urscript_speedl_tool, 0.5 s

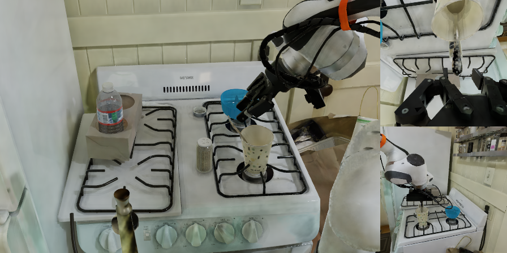R 125 553 853, -63 78 5, -8 0 -100, 48. Camera 759, 0 57 82, 100 0 0

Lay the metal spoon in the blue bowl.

speedl(in_tool([-0.004, 0.001, 0.052, -0.01, 0.01, -0.01]), a=5)
rq_move(116)
